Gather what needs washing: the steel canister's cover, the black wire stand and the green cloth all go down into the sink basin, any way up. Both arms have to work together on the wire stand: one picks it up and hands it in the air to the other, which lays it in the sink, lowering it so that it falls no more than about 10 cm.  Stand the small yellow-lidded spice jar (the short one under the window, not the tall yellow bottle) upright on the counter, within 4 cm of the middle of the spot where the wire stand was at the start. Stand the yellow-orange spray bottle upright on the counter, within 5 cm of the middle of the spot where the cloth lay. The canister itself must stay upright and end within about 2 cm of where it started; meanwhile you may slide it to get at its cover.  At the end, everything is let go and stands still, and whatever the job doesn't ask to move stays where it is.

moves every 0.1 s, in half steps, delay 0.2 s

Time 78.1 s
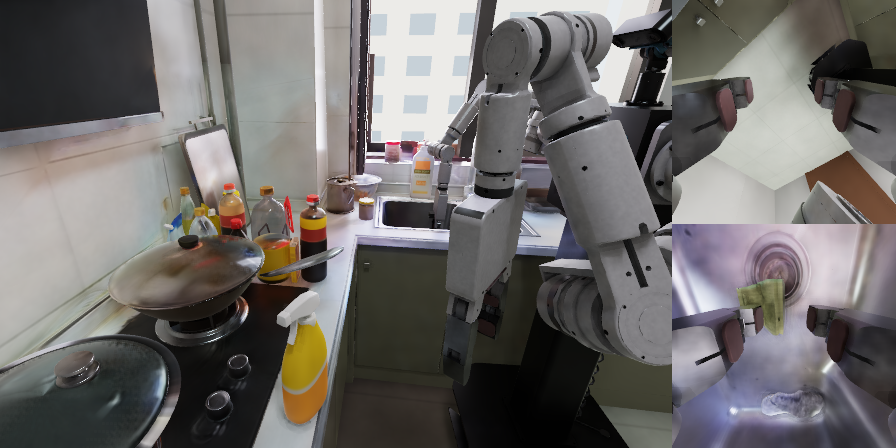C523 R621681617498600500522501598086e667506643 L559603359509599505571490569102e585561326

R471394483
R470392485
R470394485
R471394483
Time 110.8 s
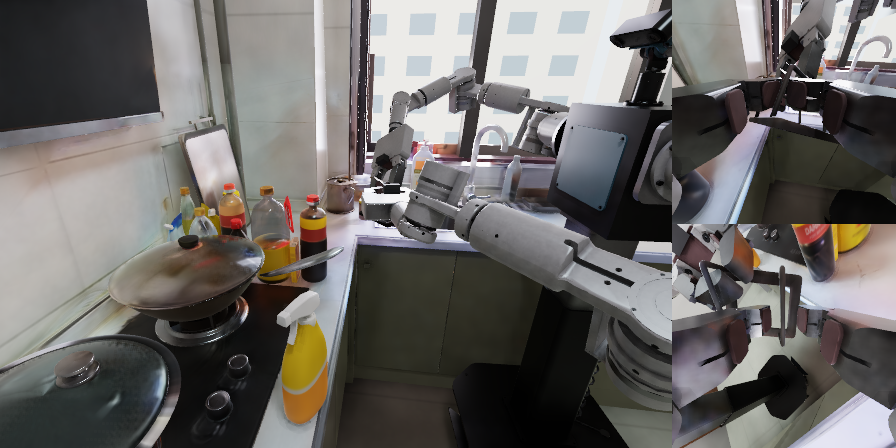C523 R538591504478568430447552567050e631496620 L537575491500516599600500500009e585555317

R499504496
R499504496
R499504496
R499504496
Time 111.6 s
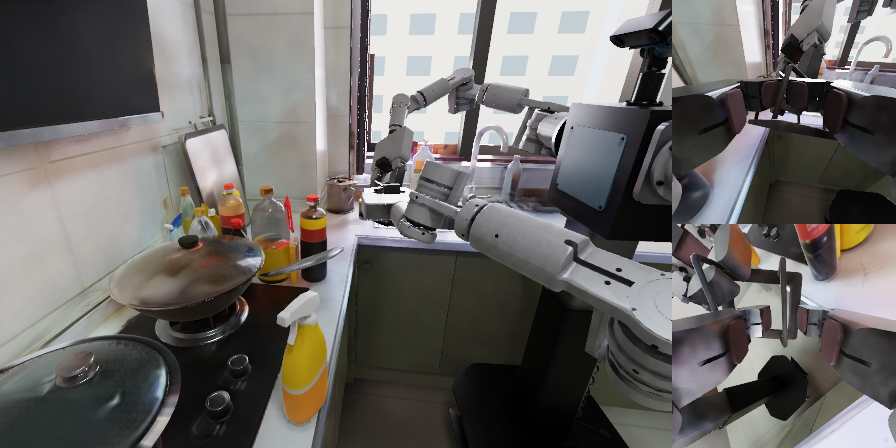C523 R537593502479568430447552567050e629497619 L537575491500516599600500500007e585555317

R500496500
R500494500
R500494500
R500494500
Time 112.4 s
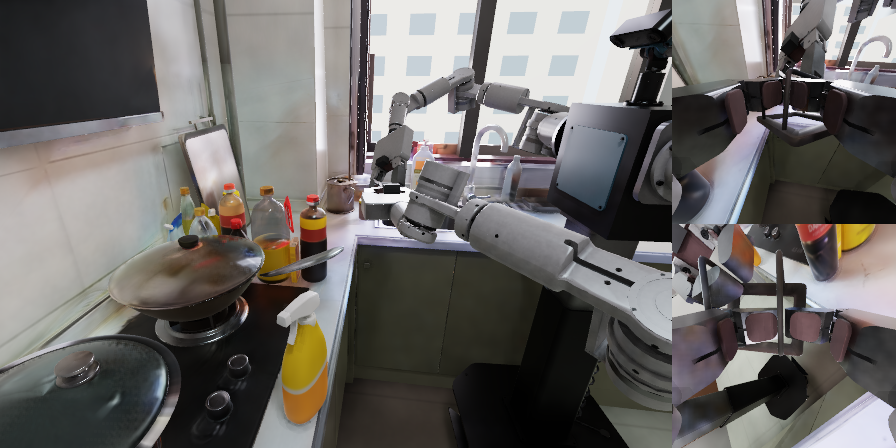C523 R538592502479568430447552567000e629496619 L537575491500516599600500500007e585555317

hold
hold
hold
hold
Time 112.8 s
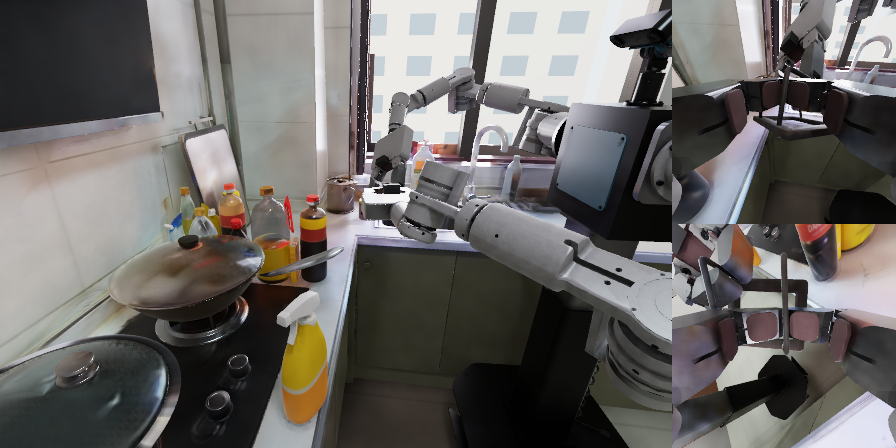C523 R538591502479568430447552567000e629496619 L537575491500516599600500500007e585555317

hold
hold
hold
hold
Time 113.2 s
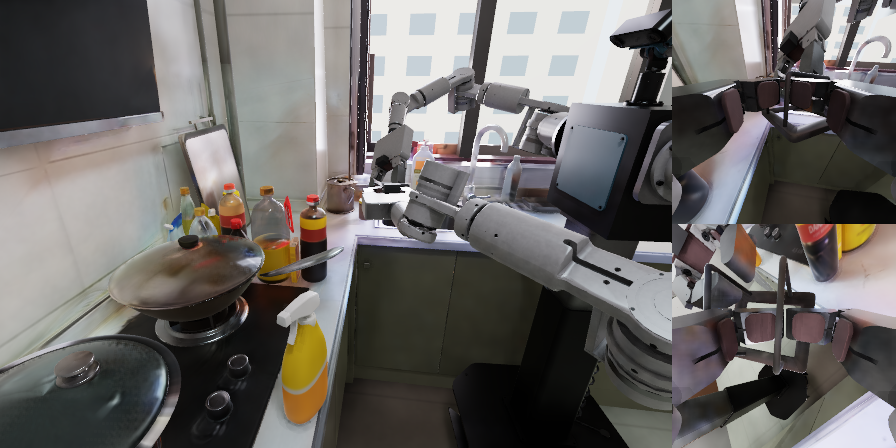C523 R538591502479568430447552567000e629496619 L537575491500515599600500500007e585555317

hold
hold
hold
hold
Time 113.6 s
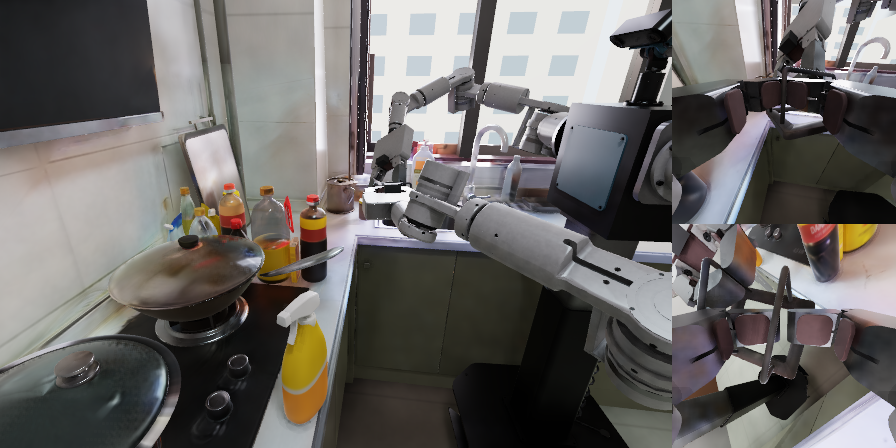C523 R538591501479568430446552566001e629496619 L538575491500515599600499500005e585555317

hold
hold
hold
hold
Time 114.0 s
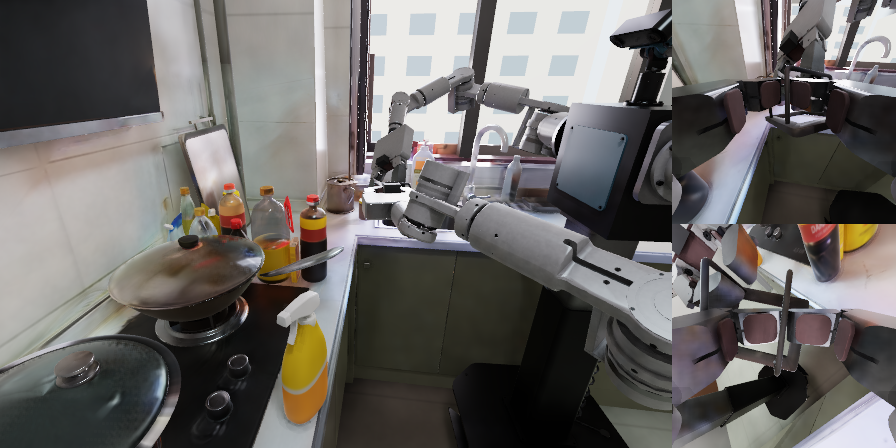C523 R538591501480568430446552566000e629496619 L538575491500515599600500500006e585555317

hold
hold
hold
hold
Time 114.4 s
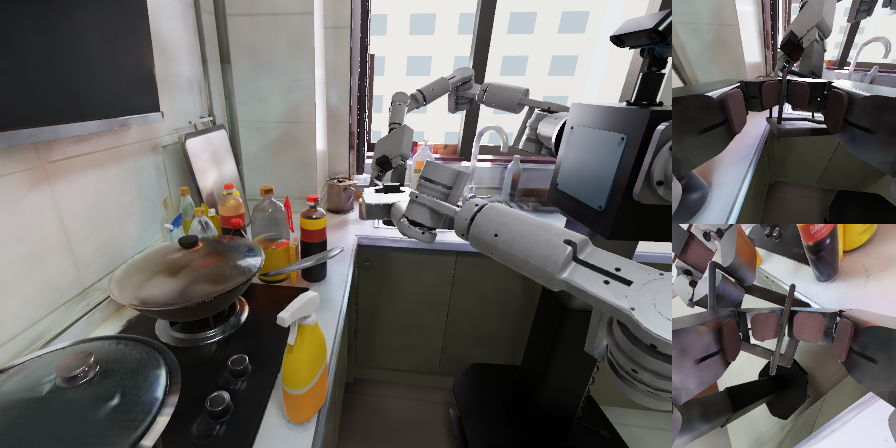C523 R538591501480568430447552567000e629496619 L538575491500515599600500500008e585555317

hold
hold
hold
hold
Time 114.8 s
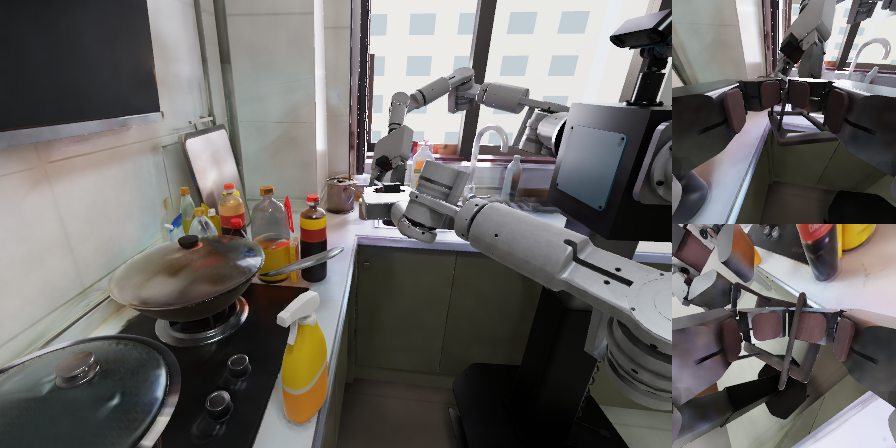C523 R538592501479569430447552567000e629496619 L537575491500515599600499500009e585555317

hold
hold
hold
hold
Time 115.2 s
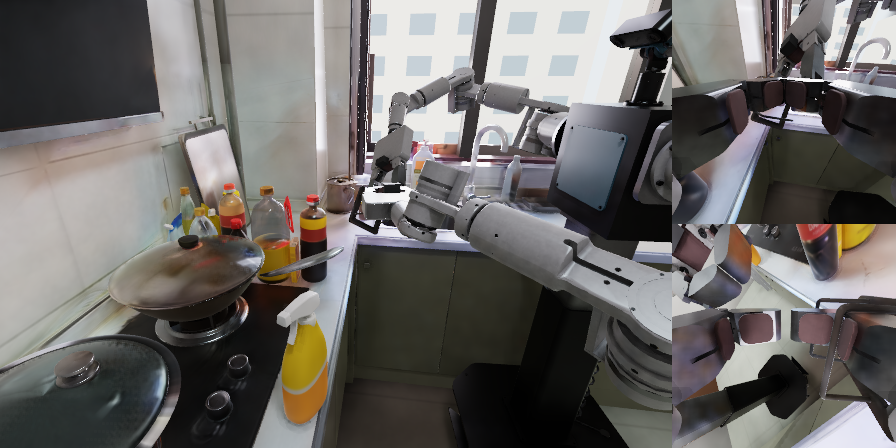C523 R538592502480569430447552567000e629496619 L537575491500515599600499500005e585555317

hold
hold
hold
hold
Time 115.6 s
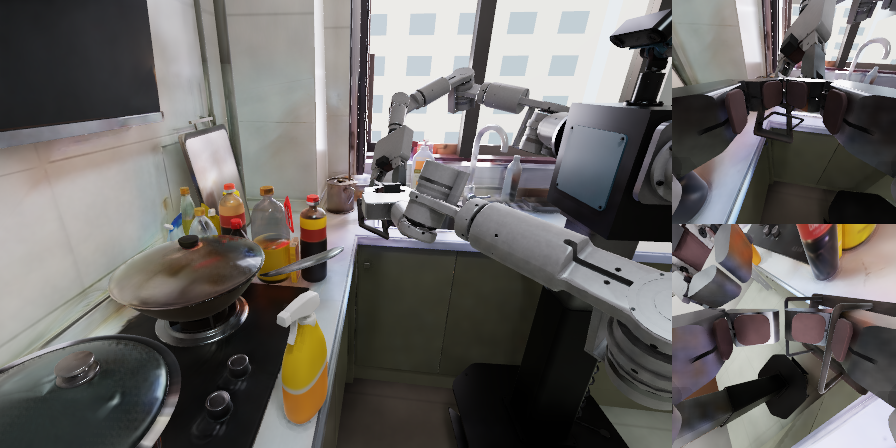C523 R538592501480569430447552567000e629496619 L537575491500515599600499500007e585555317

hold
hold
hold
hold
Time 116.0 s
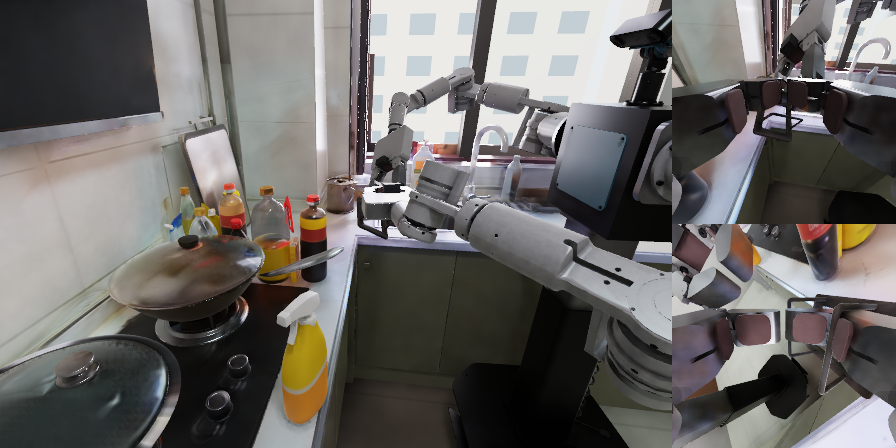C523 R538592502480569430447552567000e629496619 L537575491500515599600499500009e585555317

hold
hold
hold
hold
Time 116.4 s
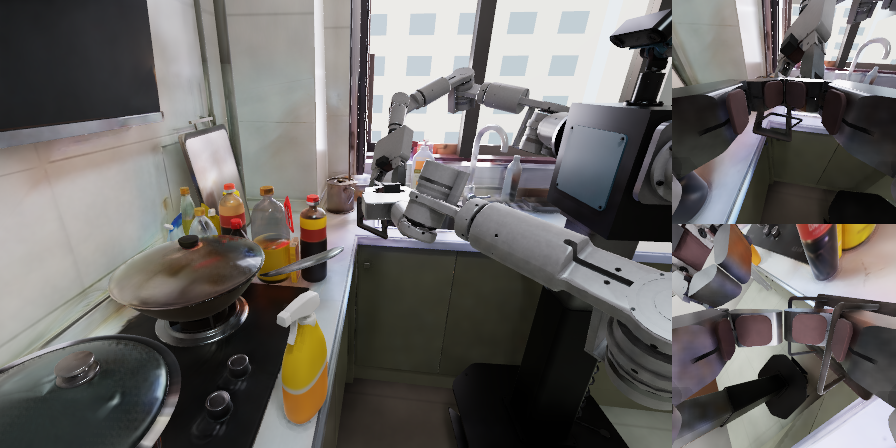C523 R538592502480569430447552567000e629496619 L537575491500515599600499500006e585555317

hold
hold
hold
hold
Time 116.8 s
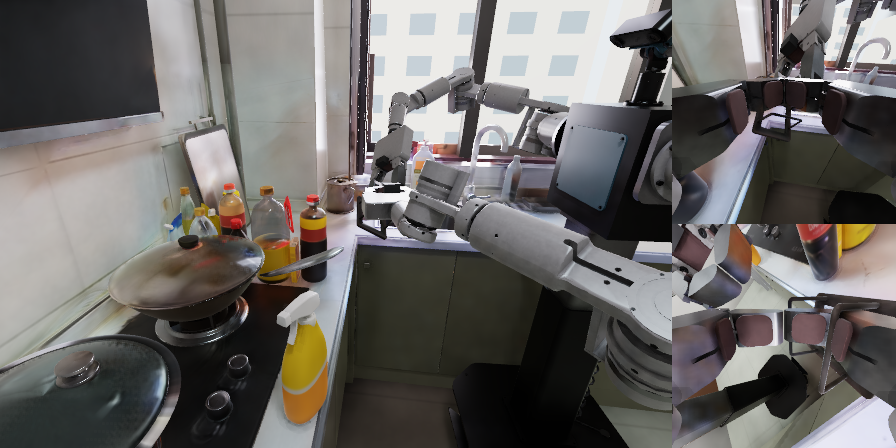C523 R538592502480569430447552567000e629496619 L537575491500515599600499500005e585555317

hold
hold
hold
hold
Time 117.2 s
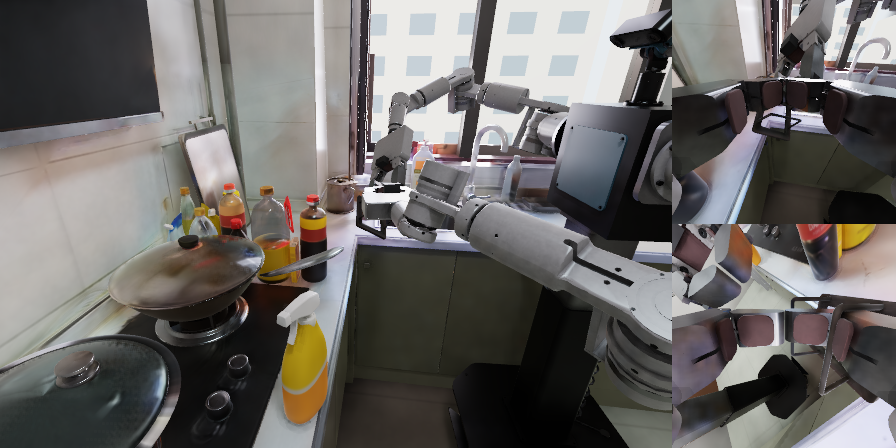C523 R538592502480569430447552567000e629496619 L537575491500515599600499500006e585555317

hold
hold
hold
hold
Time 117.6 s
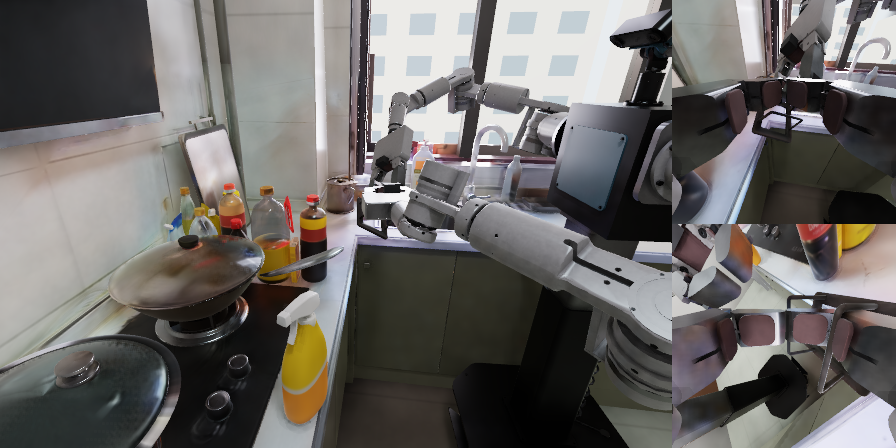C523 R538592502480569430447552567000e629496619 L537575491500515599600499500007e585555317

hold
hold
hold
hold
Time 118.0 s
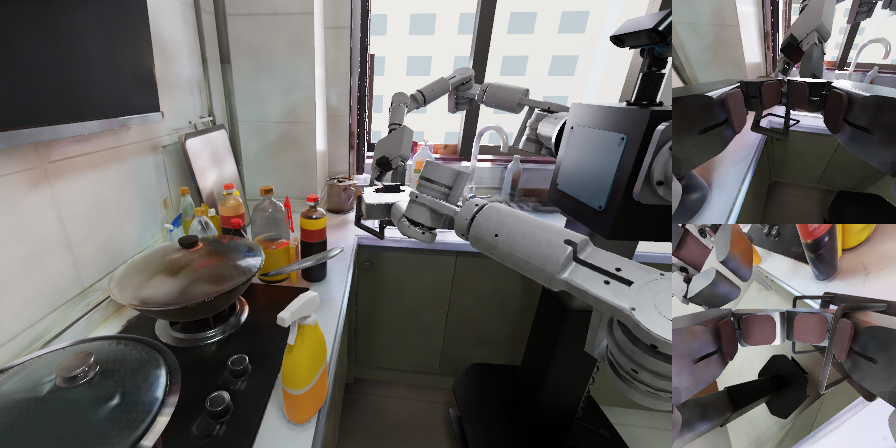C523 R538592502480569430447552567000e629496619 L537575491500515599600499500008e585555317

hold
hold
hold
hold
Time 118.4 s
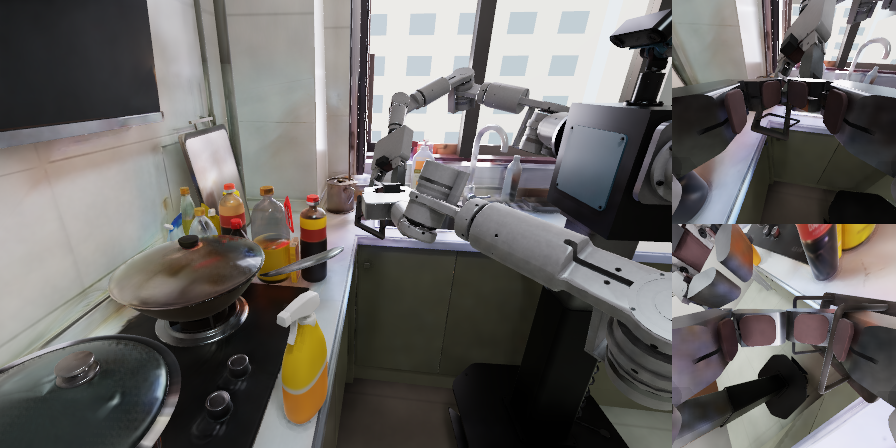C523 R538592502480569430447552567000e629496619 L537575491500515599600499500009e585555317

hold
hold
hold
hold
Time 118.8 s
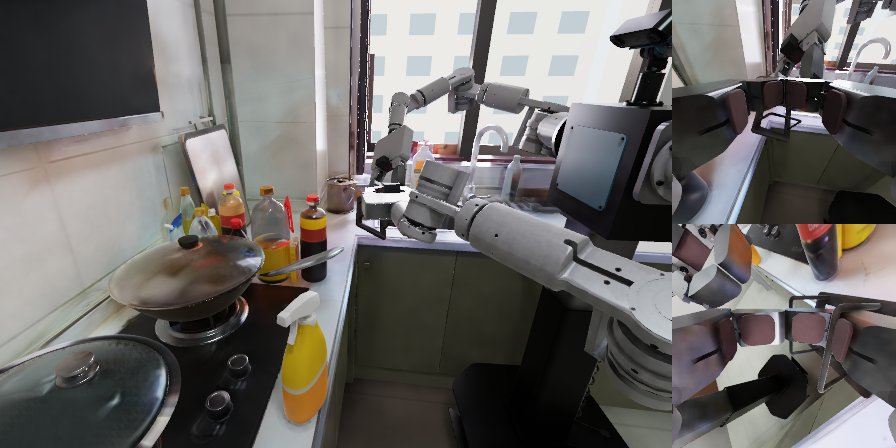C523 R538592502480569430447552567000e629496619 L537575491500515599600499500005e585555317

hold
hold
hold
hold
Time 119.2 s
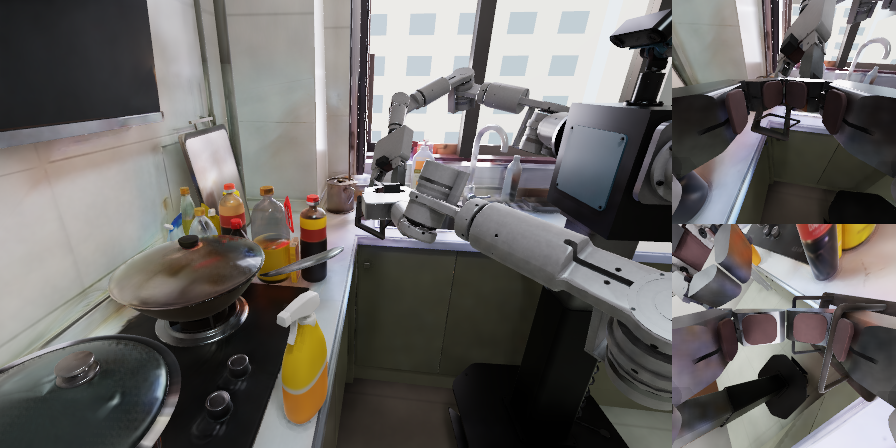C523 R538592502480569430447552567000e629496619 L537575491500515599600499500006e585555317

hold
hold
hold
hold
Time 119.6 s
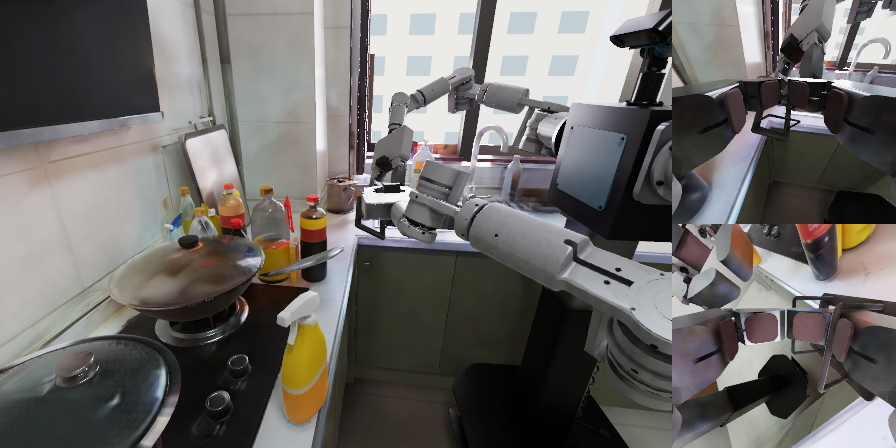C523 R538592502480569430447552567000e629496619 L537575491500515599600499500008e585555317

hold
hold
hold
hold
hold
